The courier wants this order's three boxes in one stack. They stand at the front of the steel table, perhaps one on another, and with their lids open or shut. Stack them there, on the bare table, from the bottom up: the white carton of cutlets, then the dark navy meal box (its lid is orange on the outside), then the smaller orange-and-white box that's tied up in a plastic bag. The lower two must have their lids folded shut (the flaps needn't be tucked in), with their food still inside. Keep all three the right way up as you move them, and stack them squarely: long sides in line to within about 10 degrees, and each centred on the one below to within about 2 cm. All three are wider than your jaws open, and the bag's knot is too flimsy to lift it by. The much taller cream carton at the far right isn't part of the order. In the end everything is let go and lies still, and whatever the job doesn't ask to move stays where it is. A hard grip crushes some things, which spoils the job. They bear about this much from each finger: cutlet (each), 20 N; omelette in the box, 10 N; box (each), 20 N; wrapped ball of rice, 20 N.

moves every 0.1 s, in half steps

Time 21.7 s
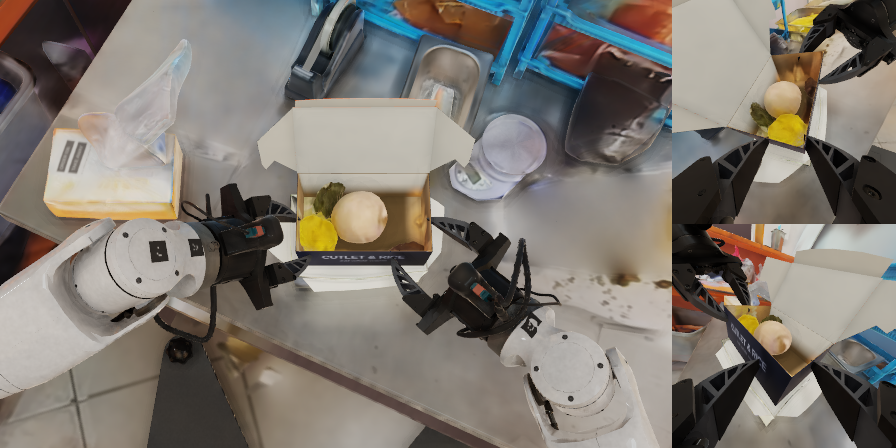C571 R522728322438535570567476570066e583706200 L487727322562570535531519407055e381695257

R482526500500494502500 L496526496e485484492
R488516497 L500518496
R488510497 L502510496
R492504495 L496508496
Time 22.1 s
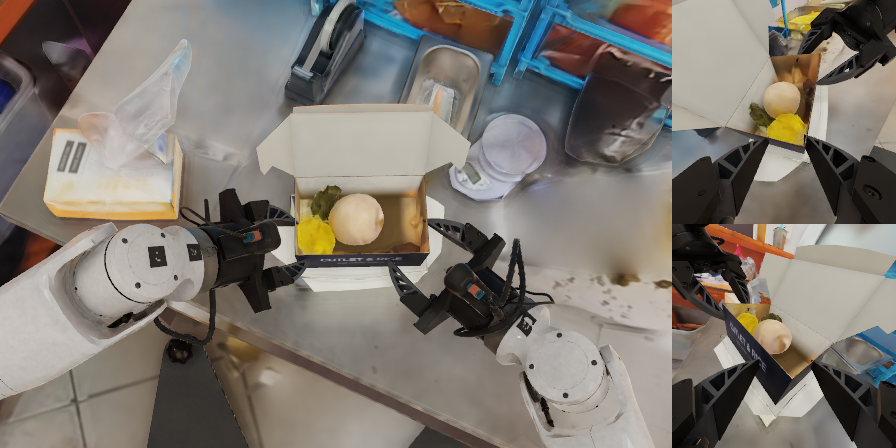C571 R522731323437535570566476571066e583707201 L487730322563570535531519407055e379693256

R498502496 L492506495
R505500492 L487504495
R515500494 L483500494e478470496
R514500498 L484502500e482474498
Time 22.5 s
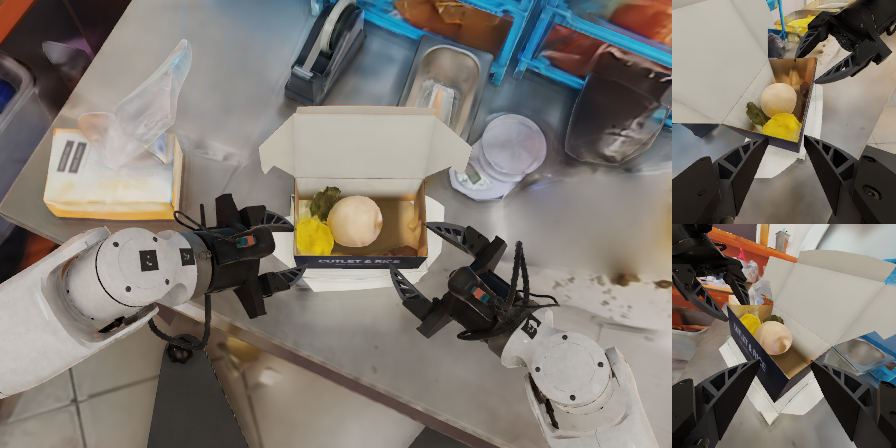C571 R522730321436534569565477572065e584706201 L486730320564569533530517406055e377691255

R510502501 L485504506
R506502503 L491504507
R506502503 L491504505
R506504503 L493504505
R506504503 L493504505
R506502503 L493504505
R504502500 L496502504
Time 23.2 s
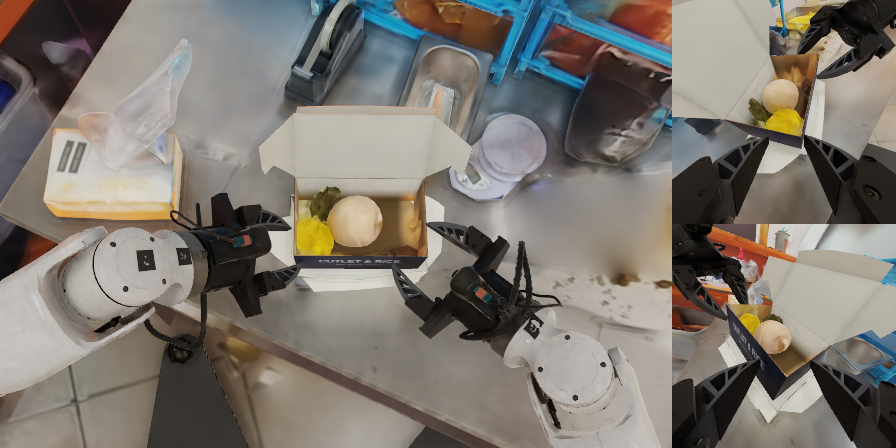C571 R523730322436534569565477572065e584706200 L485730321563569534531518406055e376689255

hold
hold
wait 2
R501500492 L499498492
R502498484 L498498484
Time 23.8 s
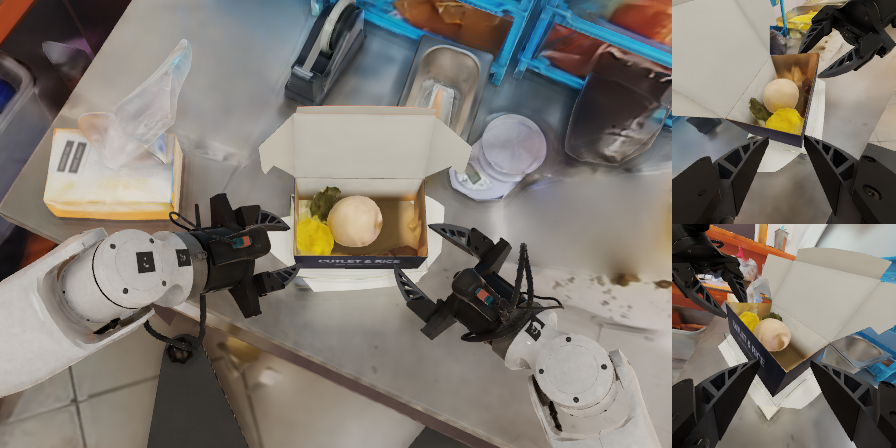C571 R523731321436534569566477572065e584706199 L484730320563570535531519407055e376689254

R501492472 L496498467
R500486464 L493498457
R501472474498498500500 L473502457
R500458486 L454506461
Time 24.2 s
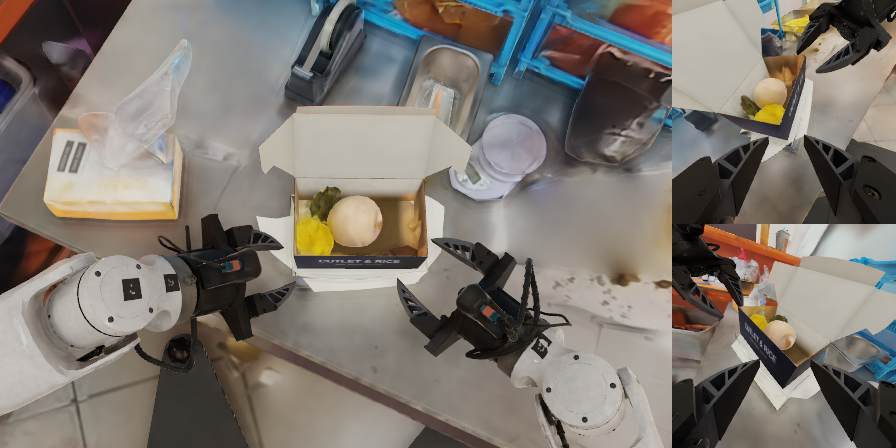C571 R524727315436535568565478572065e586703196 L481729313564569535531519407055e371682250

R500438514498496500500 L424518476e448388462
R496426534494494499500 L407526488e453354471
R497404566496494498491 L378536509499498506500
R493398582496494498491 L365542520497498506500
